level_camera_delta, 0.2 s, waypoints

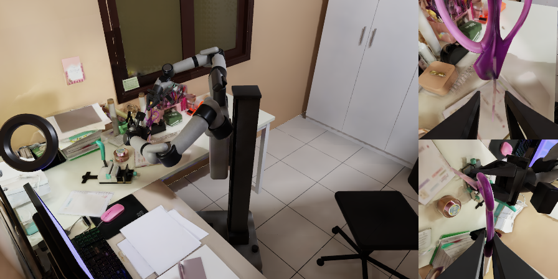R -329 812 1485, -40 63 -67, -12 -76 -64, 7. L -333 909 1405, 36 44 82, 91 1 -41, 29. Base. Camera 1111, 0 56 83, 100 0 0

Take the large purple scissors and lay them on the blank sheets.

R500500500500500500493 L502503505500500500501 B500500500
